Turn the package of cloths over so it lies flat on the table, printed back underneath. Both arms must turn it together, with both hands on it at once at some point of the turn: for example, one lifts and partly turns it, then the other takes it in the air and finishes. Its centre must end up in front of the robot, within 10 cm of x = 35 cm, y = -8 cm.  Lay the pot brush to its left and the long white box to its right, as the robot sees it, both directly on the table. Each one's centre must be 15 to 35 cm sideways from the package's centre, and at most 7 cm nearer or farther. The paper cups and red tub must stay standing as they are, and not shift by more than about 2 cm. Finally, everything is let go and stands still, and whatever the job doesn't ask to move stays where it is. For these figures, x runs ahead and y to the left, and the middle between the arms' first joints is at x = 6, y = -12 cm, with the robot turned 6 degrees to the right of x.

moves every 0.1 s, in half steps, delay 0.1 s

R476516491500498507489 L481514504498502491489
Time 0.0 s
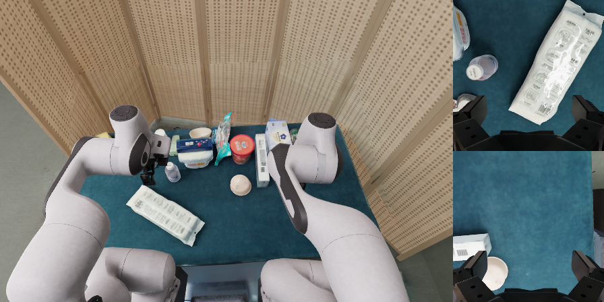C557 R560711354500600496493496400085e554624238 L435709362501600501496501400085e428625244

R450530483499494516489 L462526509496506481489
R425544474500492523491 L444540512494510472490
R435540477500492520500 L454538512495508476500
R434544472500492520489 L455544517495506474489
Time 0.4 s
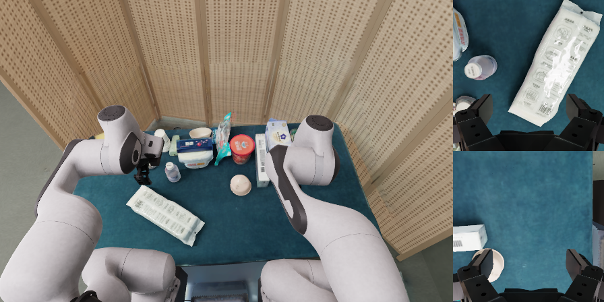C557 R553715352494600495495495400074e555624238 L428712363509600499493500400074e426624245

R430544470502492523489 L457546520494508472489
R419548466503490528490 L448550521493510468490
R438536471502492523500 L458540521494508475500
R437538470502492523489 L452540523494508475489
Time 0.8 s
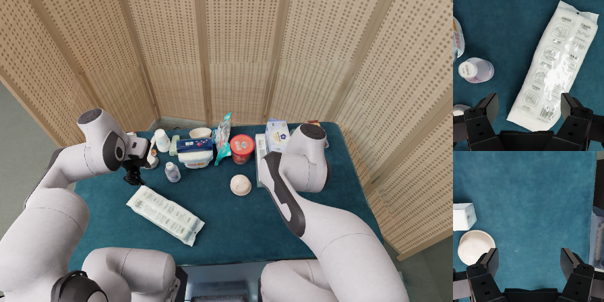C557 R544720349486599494499494400063e557624238 L423717363521598496490499401063e424622251

R431538469504492525489 L452540526494508475489
R419544466503490528490 L446544528493510470489
R437536470501492522500 L458536524493508478500
R436538468501492522489 L455538524492508476489
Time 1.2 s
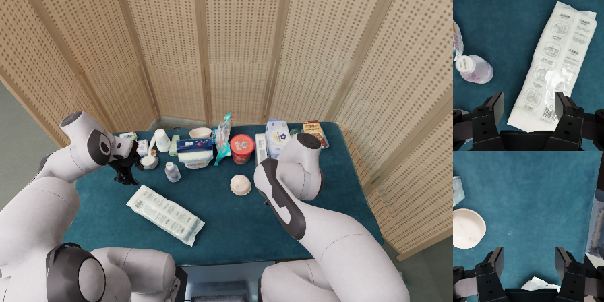C557 R535725346477597493504494400052e560624238 L415722365533594494486499401052e422620260

R430540470501492524489 L457538523490510473489
R420546467502492529491 L450540523489512468490
R440538473501494522500 L460534520490510477500
R438542474500494520489 L452538523490510477489
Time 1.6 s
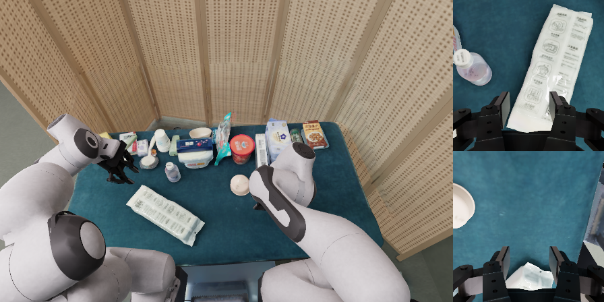C557 R524731342466594492509495401041e564624239 L407727367546588490482498402041e420618274

R434544475500492523489 L454540525491512474489
R421552472498490527490 L446542525491512469490
R440546477497492520500e507480550 L454536522492510476500
R440550477496492518489e503476563 L447542523490510477489
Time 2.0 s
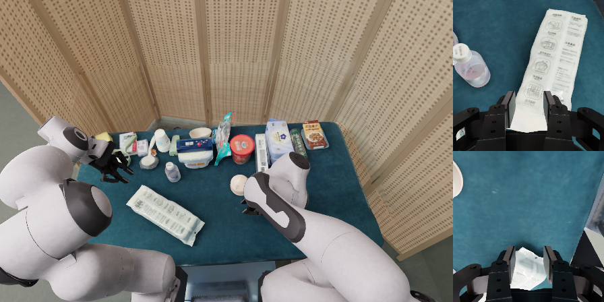C557 R514736338456590491513497401030e567623242 L400731369556581486478498403030e419618290

R436552478496492521489 L447544523491512474489
R426558475497492522490 L440546523491512472490
R444550479496494515500 L447540520493508478500
R443554478496492515489 L442544519492508476489
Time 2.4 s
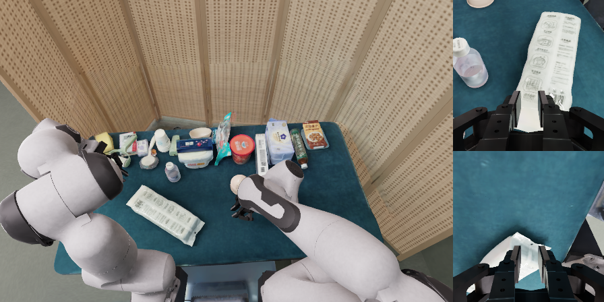C557 R504741335448585489517498402019e568621250 L393736371564574480473498404019e418623308

R439554479496492518489 L443546521492510473489
R429558476497492522491 L438546521493512468490
R427568473495492524491 L440562520492512466492
R428574471495492524492 L447576520491510464492
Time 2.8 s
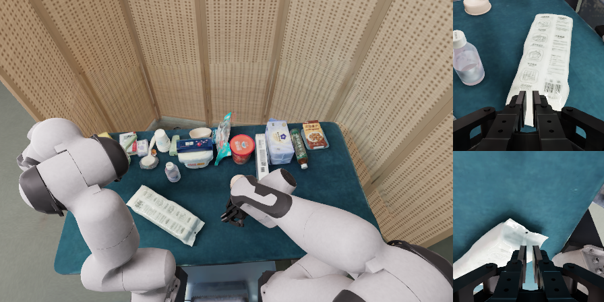C557 R494747330438577487521500402007e566618261 L386741372572564475469498405008e414632325

R437572480496494521493 L458578517492510466493
R445576484494502522500 L477588512491508469500
R449576486494508525500 L489592508493506470500
R454572485492510526500 L499588506492502473500
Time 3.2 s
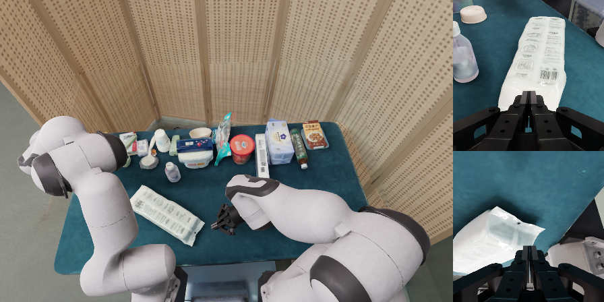C557 R486754326429569485522501402001e559617274 L382751372579553470465499406001e407645337

R463568488494510522499 L504578505495502476499
R472558493494510519499 L505564504496500478499
R476548498496508515499 L505550504497500482499
R480540500497506512499 L504538505499500486499
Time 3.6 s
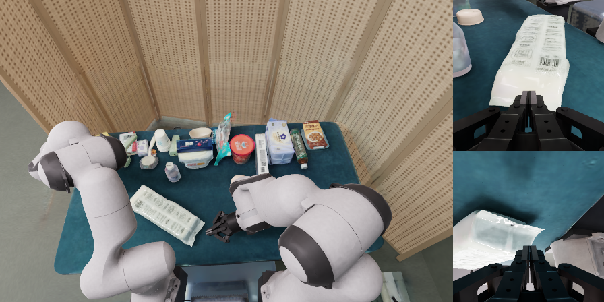C557 R481762322421559486517501402001e548618286 L383763372584544467464498407001e401656343

R484532502497506510499 L504530505500500487499
R487528502499506508499 L503522508502498489499
R487526502500506507499 L502520506502498489499
R490524503500506507499 L504520505500498490499
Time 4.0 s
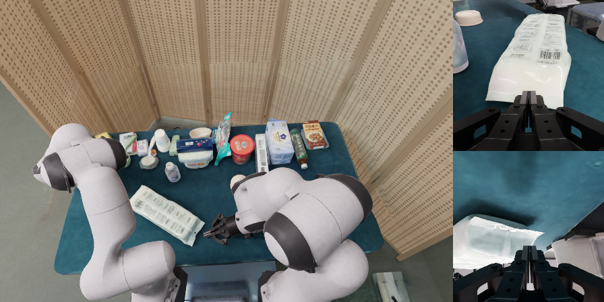C557 R479765321417555487515500401001e543620292 L383768371585540466464498407001e399661345

R490524500499506506499 L502522503500498490499
R491524502499504506499 L504522505500498490499
R492522503 L504518505501498492499
R494518505 L502512506502498493499
